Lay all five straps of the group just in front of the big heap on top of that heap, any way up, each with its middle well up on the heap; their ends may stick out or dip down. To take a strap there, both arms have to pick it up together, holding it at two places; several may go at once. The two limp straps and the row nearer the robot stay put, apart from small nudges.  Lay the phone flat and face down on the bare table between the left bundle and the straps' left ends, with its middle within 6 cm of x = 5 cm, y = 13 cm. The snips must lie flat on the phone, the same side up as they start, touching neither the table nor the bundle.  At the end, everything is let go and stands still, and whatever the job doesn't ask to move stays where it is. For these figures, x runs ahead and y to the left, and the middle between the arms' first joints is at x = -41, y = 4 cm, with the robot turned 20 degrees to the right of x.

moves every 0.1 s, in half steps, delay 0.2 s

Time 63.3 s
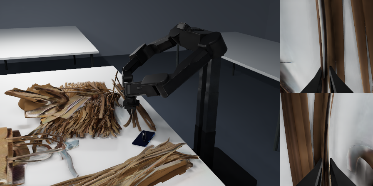C520 R483703757510594467403502477014e505621833 L488704705502599513600498497012e532626648

R486490503 L486486493
R485490505 L486486491
R488490504 L486486493
R492494505 L489490494
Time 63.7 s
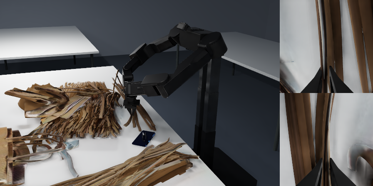C520 R483703757509594467403502477014e505621834 L488704705502599514600499497012e532626647

R493496506 L493494495
R494498504 L494494493
R494498504 L496496494
R496500505 L498498495
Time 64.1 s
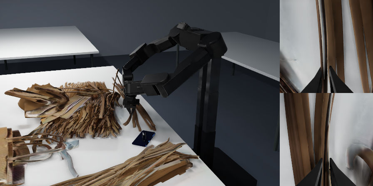C520 R482702757508594466403501478013e505620834 L487703705501599513600500497012e532625647

R498502506 L500500496
R498502506 L500502496
R499502504 L500502496
R499502504 L500502496
R499502504 L500502496
R499502504 L500502496
R499502504 L500502496
R499502504 L500502496
R499502504 L500502496
R500468504 L501468496
R500434504499502502490 L503434497499498502490
R497414503497500508490 L494412493499500508490
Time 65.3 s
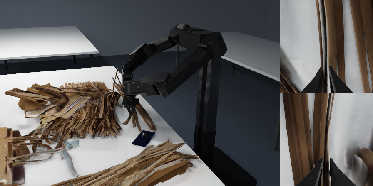C520 R482701757509594467403501478013e505619835 L487701705502599514600499497011e532624646

R497416501497500508490 L494414493497502509490
R483430494497498508490 L483430487495500509490
R466438489497496509490 L470440483497498509490
R447456481497496509490 L453454476496496511490
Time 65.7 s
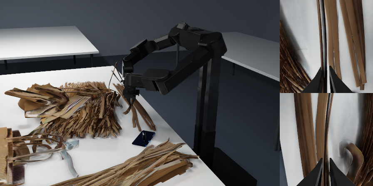C520 R481685757505594465402497478013e506613839 L486685705498599513600502498011e532618641

R438470477496498511490 L445466471493496512490
R443486475497500509490 L449480471492494510490
R440490478497500508490 L448486474493494508490
R429490478497498508490 L439486473492496510490
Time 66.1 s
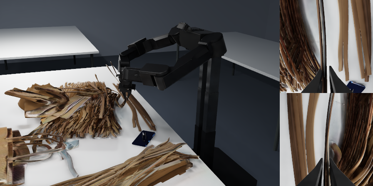C520 R471676754499593463404489475012e503610837 L478676702490599512600510500011e530611640

R436492478497500508490e478516466 L444486473490494509490
R436496476497500508490e479518465 L442488472491494507490
R432502477495500507490 L439496473493496508490
R444506479 L450500475492494505490
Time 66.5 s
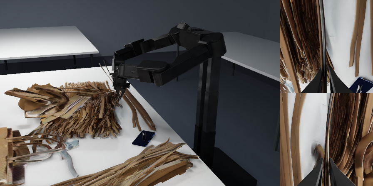C520 R459673750494592460406482473012e499611831 L467672698483598509599516502011e528607643

R442504479496502505490 L448498474492494505490
R436508478497500508490 L441500474491496507490
R449508481 L451502476492496504490
R454508479497502501490 L460504477492496504490
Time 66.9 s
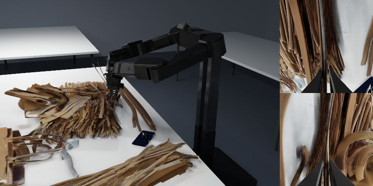C520 R448673746490590457407476472012e495612825 L457671695478597507598522503011e524604647

R459512483497500503490 L463510478492496504490
R465512485 L469510480491496501490
R471508487497500501490 L475508482491496501490
R483508489 L484506486493496502490
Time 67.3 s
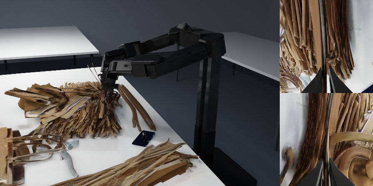C520 R439674743488589456408473472012e492612819 L449671692475597505597525504011e521600653

R494516493 L496518488494498500490
R498522493 L498526489
R500526494 L500528489494500498490
R501528496 L502530490494498498490
